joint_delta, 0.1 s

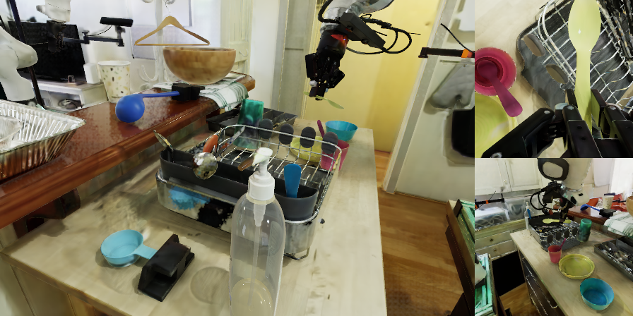R joints -15 5 -14 -116 31 106 -2, 509 -140 225, 6 52 -85, 62 65 44, 18. Camera 399 615 390, 36 -82 -44, -91 -42 3

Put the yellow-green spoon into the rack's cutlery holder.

R508463514476539480371483
